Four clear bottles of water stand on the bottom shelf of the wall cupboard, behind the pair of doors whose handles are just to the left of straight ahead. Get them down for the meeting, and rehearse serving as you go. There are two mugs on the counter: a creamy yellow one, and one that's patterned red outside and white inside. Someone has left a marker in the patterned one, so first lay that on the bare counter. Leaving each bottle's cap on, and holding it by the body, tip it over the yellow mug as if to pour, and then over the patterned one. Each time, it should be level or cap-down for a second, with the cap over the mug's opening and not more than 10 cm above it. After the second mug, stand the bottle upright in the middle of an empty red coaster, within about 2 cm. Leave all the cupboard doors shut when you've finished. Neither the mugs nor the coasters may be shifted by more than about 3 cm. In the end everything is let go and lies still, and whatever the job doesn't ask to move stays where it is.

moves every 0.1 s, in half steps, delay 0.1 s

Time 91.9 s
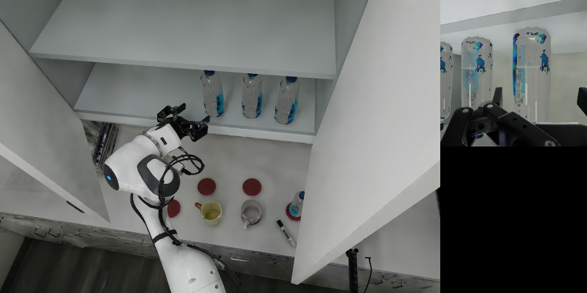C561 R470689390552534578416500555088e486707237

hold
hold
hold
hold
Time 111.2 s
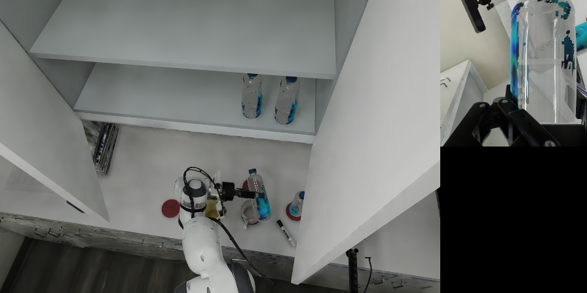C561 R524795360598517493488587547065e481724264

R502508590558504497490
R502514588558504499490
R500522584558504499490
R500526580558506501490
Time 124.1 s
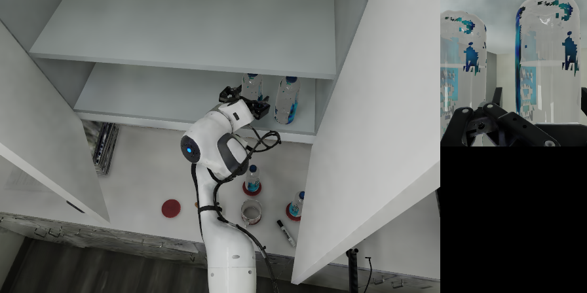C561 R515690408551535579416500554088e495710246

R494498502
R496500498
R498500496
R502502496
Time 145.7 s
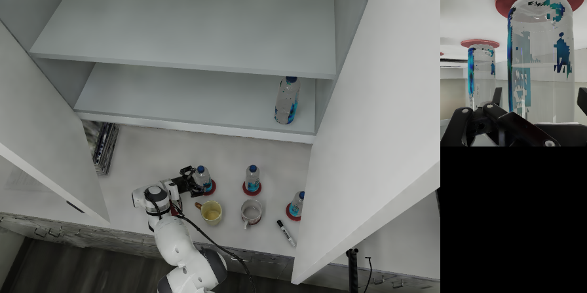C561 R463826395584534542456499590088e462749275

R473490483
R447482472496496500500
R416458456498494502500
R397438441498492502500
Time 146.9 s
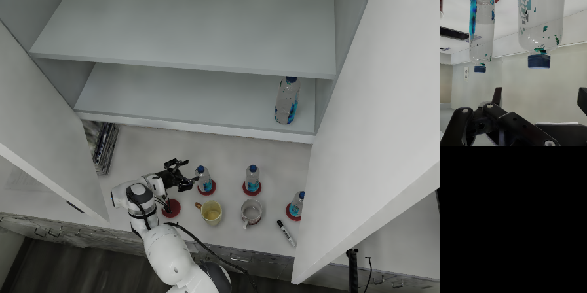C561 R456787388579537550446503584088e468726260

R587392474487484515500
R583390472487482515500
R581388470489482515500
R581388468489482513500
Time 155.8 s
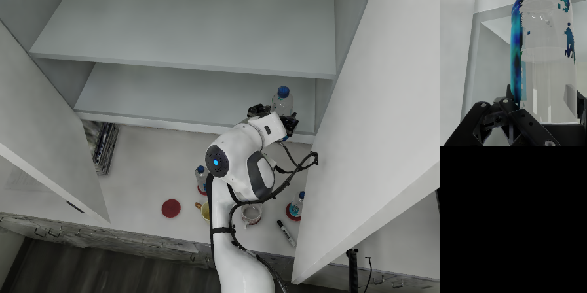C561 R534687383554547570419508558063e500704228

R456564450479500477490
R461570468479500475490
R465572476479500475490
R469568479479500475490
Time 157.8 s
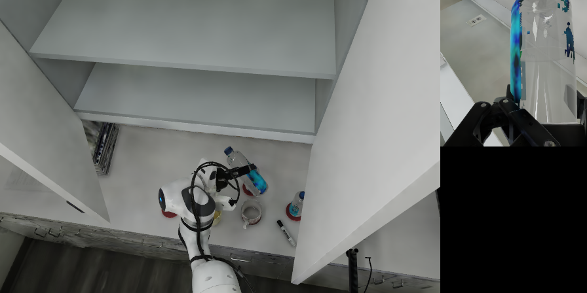C561 R508752369577542549443579522063e495703225

R481534489489496476490
R479538487489494474490
R479540487489494472490
R477552483487492469490
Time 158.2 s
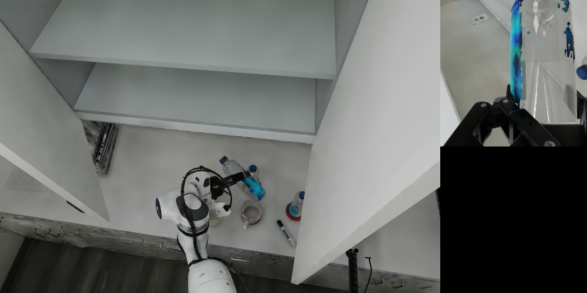C561 R505762366579538548451586513063e493703227

R481534489491494476490
R479538487491492474490
R479538485491492474490
R477548479489492470490
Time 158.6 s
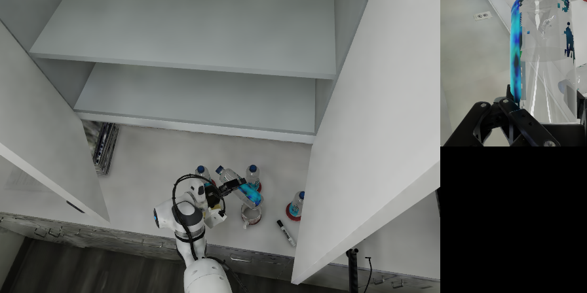C561 R502772363581533548460592503063e492704229

R481532485493494476490
R479536485493492474490
R479538483493490474490
R477548477491490470490
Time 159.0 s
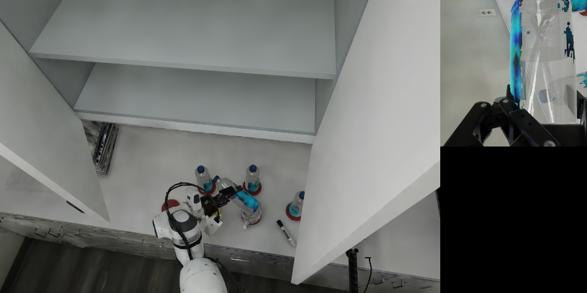C561 R499782359583528549471596494063e490705232

R473558473489488468490
R471560471489488468490
R473556475491488470490
R479534485495490476490
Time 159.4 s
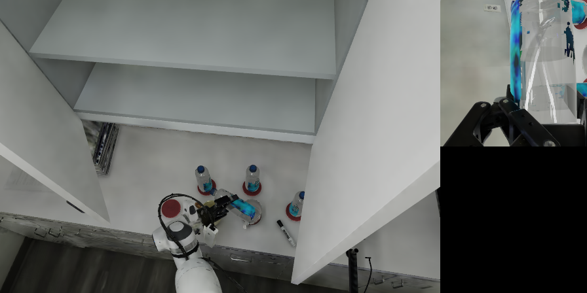C561 R496794353583522551485597483063e487706235

R481522489497490480490
R484514493499492482490
R484510493501492484490
R484506495501492486490
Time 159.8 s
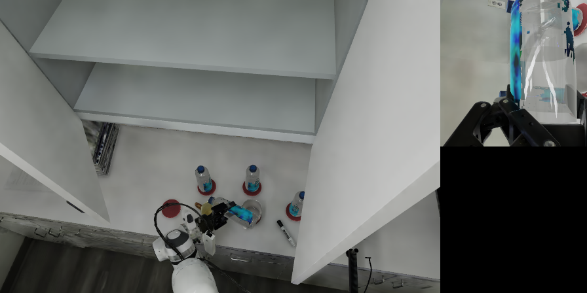C561 R494802349583518553495597477063e484708239

R484502499503494488490
R486498501504494490490
R488496503506496490490
R488496503506494490490
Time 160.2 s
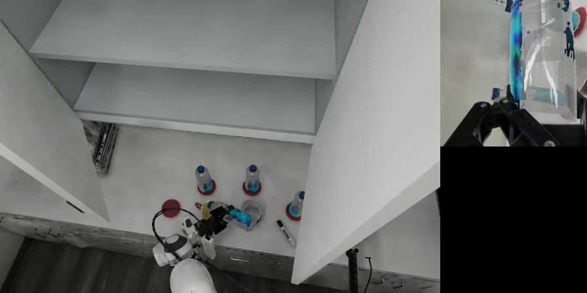C561 R493806347582515555500596473063e483709240

R486496503506494492490
R486494505506494492490
R488488507506496494490
R488484509508498496490
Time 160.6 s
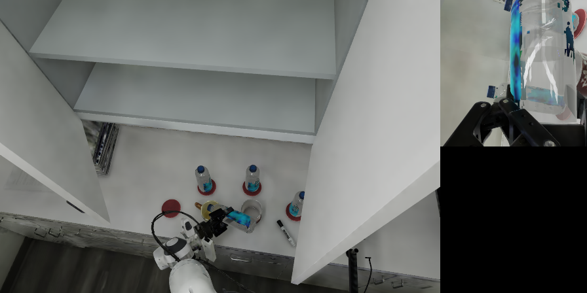C561 R493808346582514556503596471063e482709241

R490480510508498496490
R490480510508498498490
R491480512508498498490
R491480512508498498490
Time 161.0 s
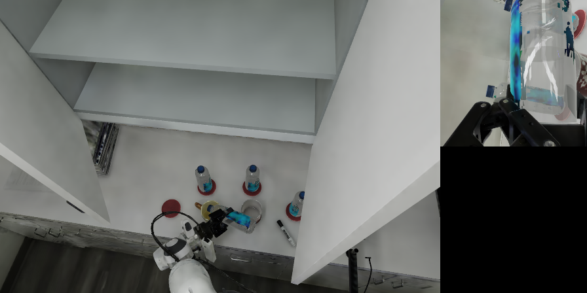C561 R493808345582513556504596471063e482709242

R490482510508498498490
R492486510506500500490
R496492508
R498496506
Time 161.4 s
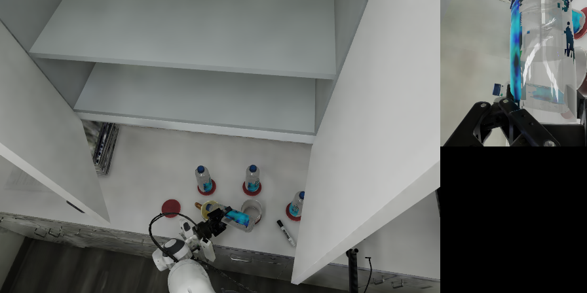C561 R491806346581510557506596474063e482709242

R502500504
R502504502
R504504500
R504504500
R504504500
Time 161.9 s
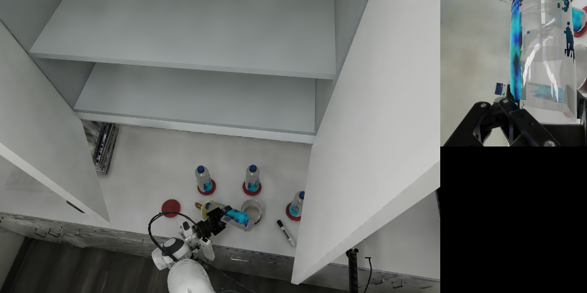C561 R491805347581510557505597475063e482710242

hold
hold
hold
hold
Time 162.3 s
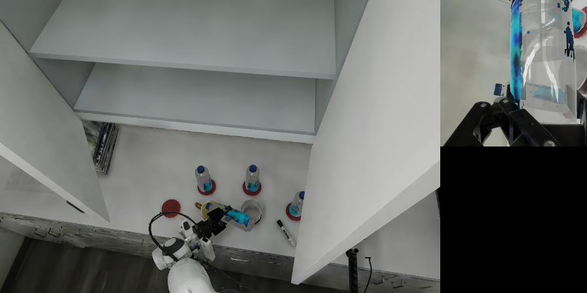C561 R492806347582510557505597475063e482710242

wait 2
R510498502507498512490
R524496501513498521490
R538494502518498535490
R550490502522496543490
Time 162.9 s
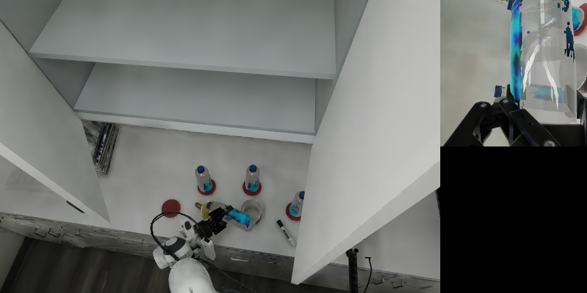C561 R493806348582512556500598479063e483709241

R556486497524494549490
R558486491526494551490
R558488489524494553490
R554492490524496553490
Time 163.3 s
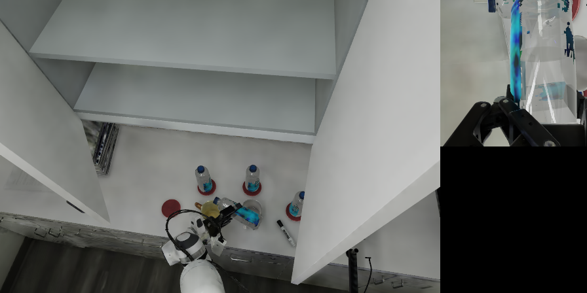C561 R500806351578523559478597492063e488706236

R560498493524496553490
R564502497524496553490
R576512497511494528490
R584518496496492500490
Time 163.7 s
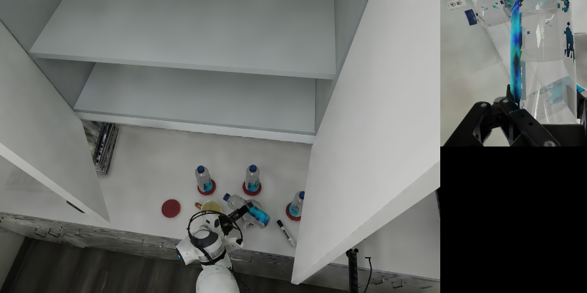C561 R510806353571533563455589503063e494704229

R560518491492492490490
R546520492485490479490
R540522494479488469490
R546518494474488459490
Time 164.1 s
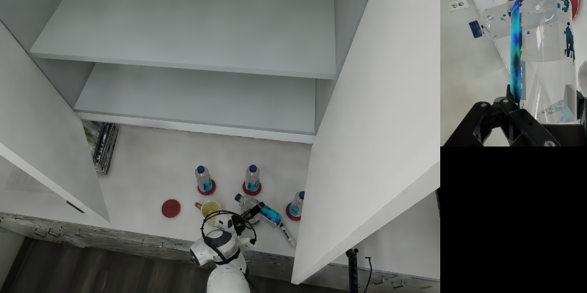C561 R521807353571531563459591500063e496704230

R556516494472488453490
R542512492478492463490
R538508490480492465490
R534504490480492467490
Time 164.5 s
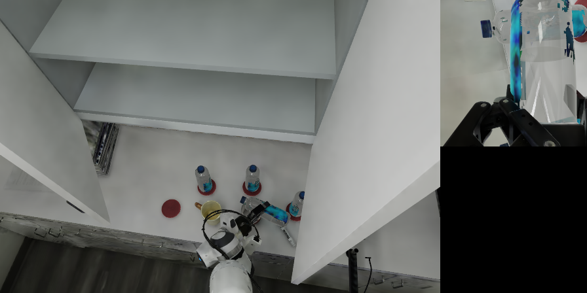C561 R528810353573524564478597490063e496705234

R534502488480492467490
R526502489485494475490
R523500487485496479490
R519500487485496479490
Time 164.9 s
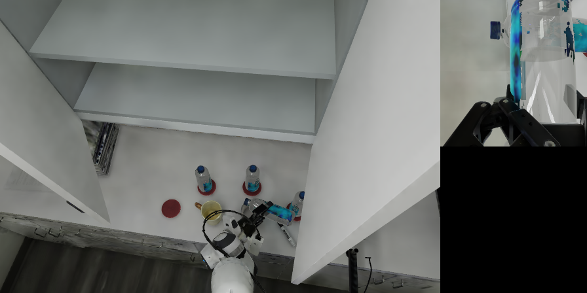C561 R532810353575518564491598483063e496706237

R521498487485496479490
R523500487487494479490
R523500485487494479490
R521500485487496481490
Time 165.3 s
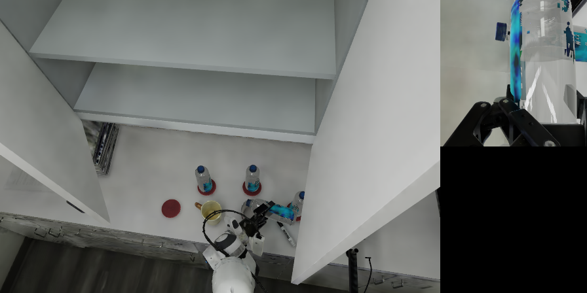C561 R534810353575514565500598478063e496706238

R515500485489498486490
R507500488492498490490
R504498490494498494490
R504498490494498494490
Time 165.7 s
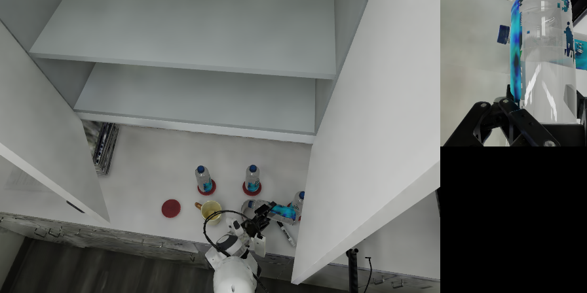C561 R536810352575513565505597476063e496707239

R504498490496498494490
R504498490
R502498492
R500496494
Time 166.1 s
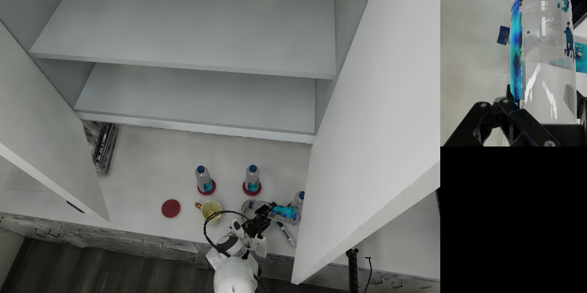C561 R537811352575512565507596474063e496707239

R496494496
R496492498
R496492498
R496494498
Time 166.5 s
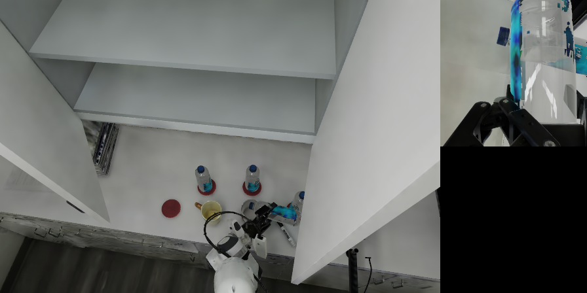C561 R537811351575512565508596474063e496706238

hold
hold
hold
hold
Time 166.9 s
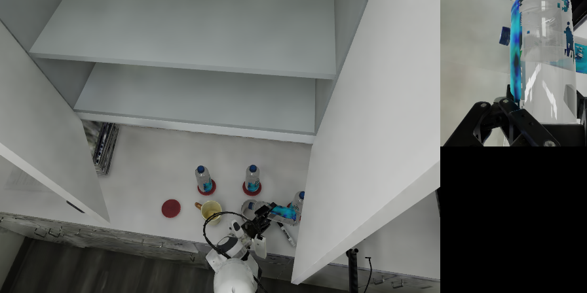C561 R536810351575512565508596474063e496706237

hold
R474496503503498512490
R448488506507494524490
R420482508512490536490
R406478506514490543490
R418480502514492539490
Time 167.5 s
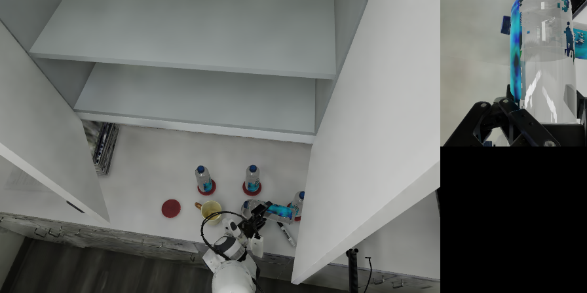C561 R530808353571516569501597477063e496705234

R416482500514492541490
R414484500514492545490
R422488499512494542490
R418484502512494542490
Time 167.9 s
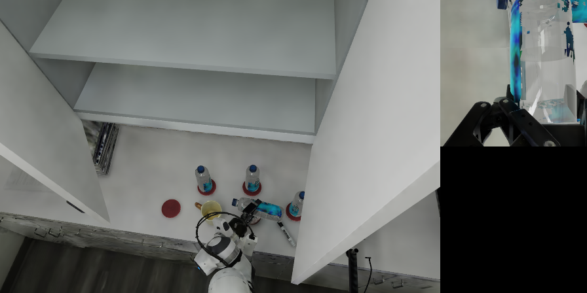C561 R518804354563523574485597482063e497703227

R412484502512494544490
R420488504510494540490
R414484508510494542490
R410482510510492544490
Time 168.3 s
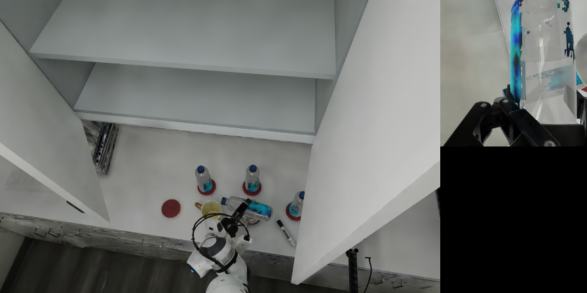C561 R506802354555529578470594486063e497702221

R416484512510494542490
R411480516510494544490
R405480520510494546490
R411482520510494542490
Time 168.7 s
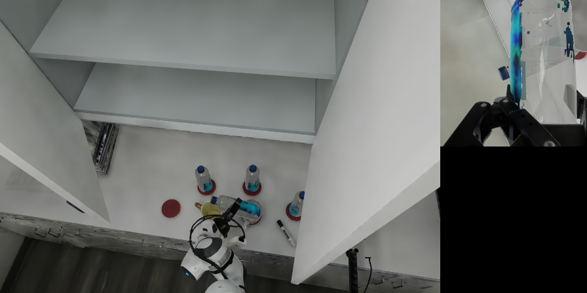C561 R495799354546535582454588489063e497702218

R407480522510494542490
R403482522508494544490
R409484522506494542490
R405482524506494544490
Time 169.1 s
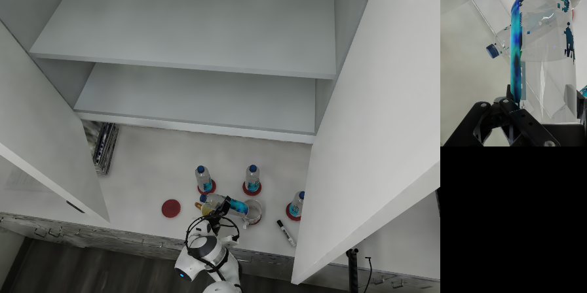C561 R482796356536538585440579490063e497702216

R401482526506496546490
R405484526506496544490
R399486529506496544490
R393492531504496544490
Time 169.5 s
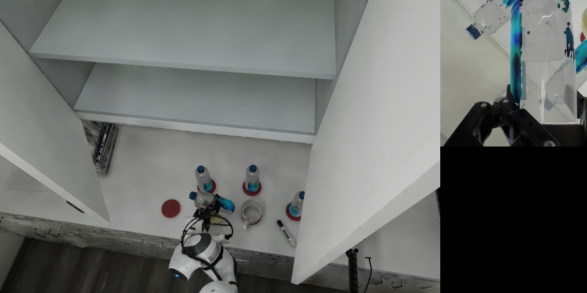C561 R470792358526540588427568490063e497702216

R395498531502496542490
R391504535502496544490
R390510537500496546490
R390514539500496544490
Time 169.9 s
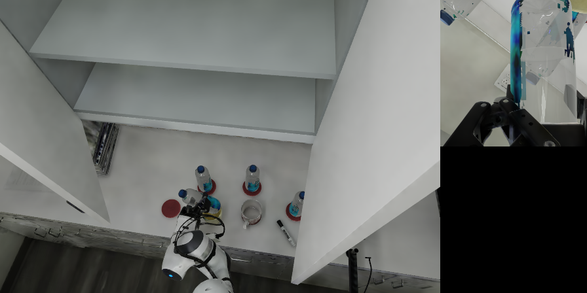C561 R457790359516541590416554490063e495702218

R388524541500496544490
R388534541498496542490
R386542543498494544490
R412538538498496534490
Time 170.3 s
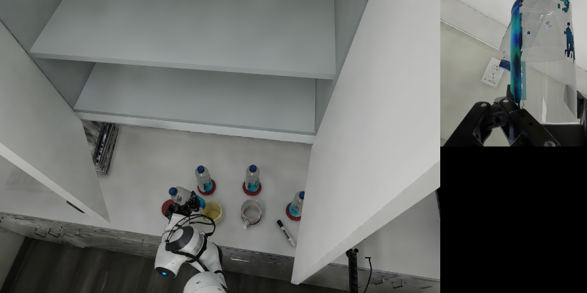C561 R444791361507542591408538490063e493703224

R416548538495496532490
R416556538495498532490
R406566538494498536490
R419558534495498530490
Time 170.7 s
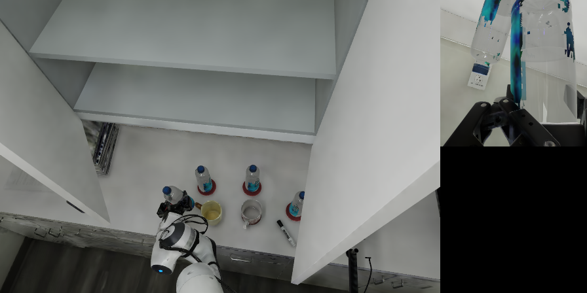C561 R434796364500542591404525488063e489705230

R422568536493498530490
R424574535493498530490
R422582536493498532490
R433570533495498526490
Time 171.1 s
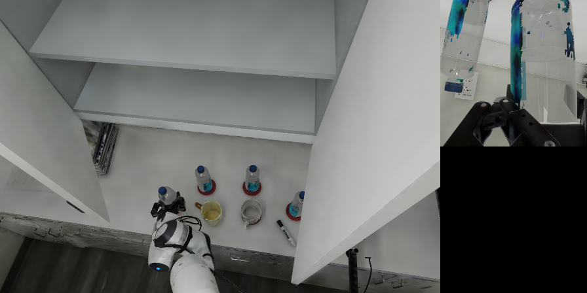C561 R425804366494543590402514487063e485707238

R443572529495500522490
R455568526497500520490
R461566524497500518490
R465562522499500516490
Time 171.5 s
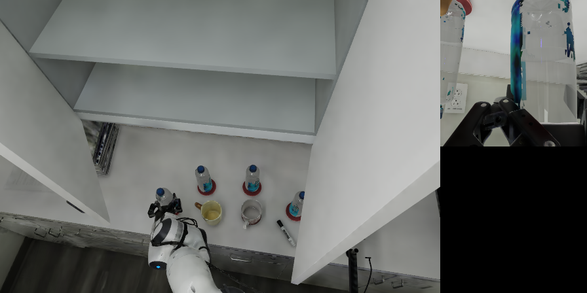C561 R419812368490544589401506486063e482711245

R469550521497502514490
R475544519499500512490
R479538517498500510490
R483536515498500510490
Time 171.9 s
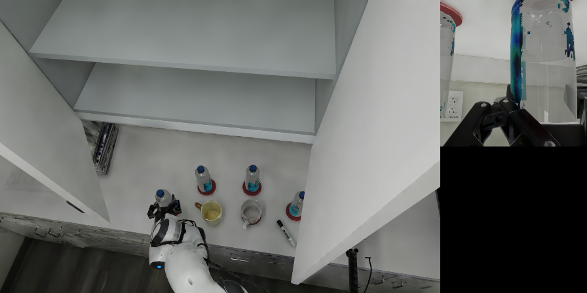C561 R417818369488544589401504485063e480713249

R487536513496500510490
R487536513496500510490
R487538513496500510490
R487534515498500510490
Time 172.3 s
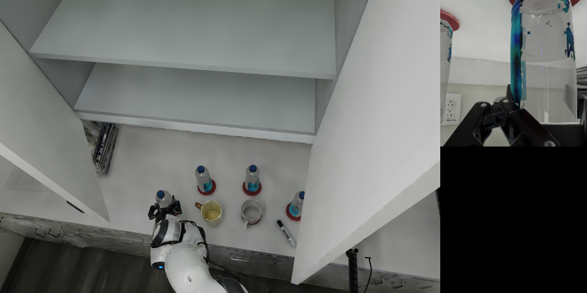C561 R417821369487544589401504484063e479714250

R489528515498502508490
R489522515496502508490
R489518513496502508490
R489518513496502510490
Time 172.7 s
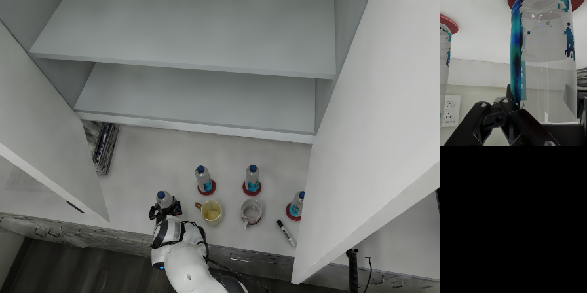C561 R417822369487543589401504484063e478715251

R488518511496502508490
R490518510496502508490
R494514508498502506490
R498508506
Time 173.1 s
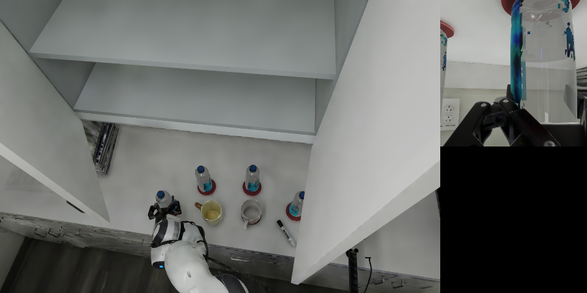C561 R415824370486544589401501484063e478716252

R500506502
R498506498
R498506498
R498506498
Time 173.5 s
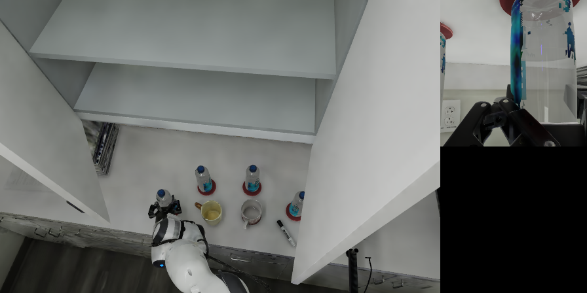C561 R415824371486543589401499485063e478716253

R498506498
R498506498
R498506498
R498506498
R498506498
R498506496
R498506496498498500525
R498506496498498500525
R500506496498500500525
R502500500498500498519
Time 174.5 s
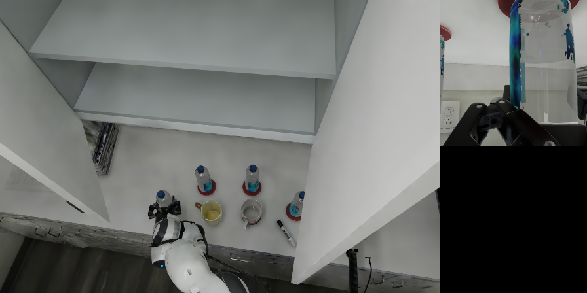C561 R415825370486544589401499484074e478717254

R504490504500500498510
R506484504
R508486502
R508490498
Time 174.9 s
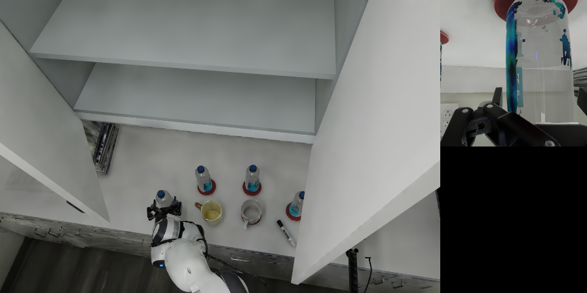C561 R414826371485544589401498484088e478717255

R510492496
R510492496
R508494496
R508496496
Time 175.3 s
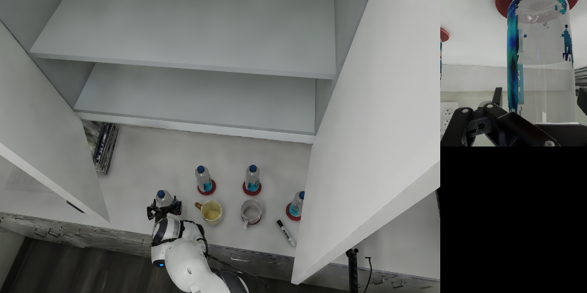C561 R414825371485544589401499484088e478717254

R506500494
R509496468500498500500
R513492439500494500500
R518468409500490500500
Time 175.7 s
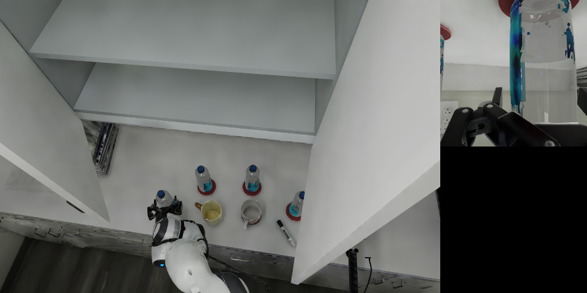C561 R415825370485544588401500484088e479716252

R521440389500488502500
R521402387502488506500
R521374393504490508500
R514354413506494510500
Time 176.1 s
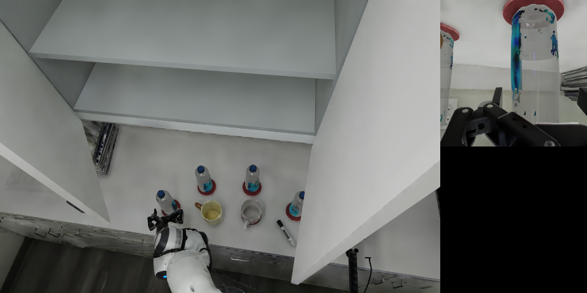C561 R418818357481546587402501478088e483710242

R509344432507498512500
R492344452509500514500
R477346469511502516500
R455356482513504515500
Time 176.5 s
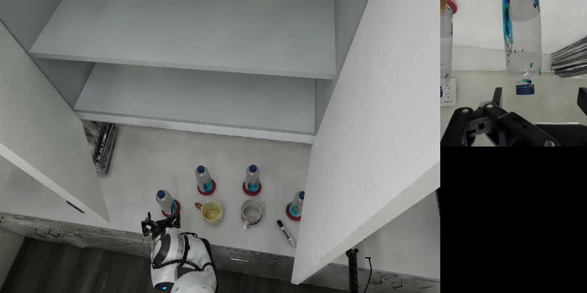C561 R417795347476543587403495476088e490703224

R440366493513504515500
R416380496513506513460
R398386501515508513460
R380400499516512509460
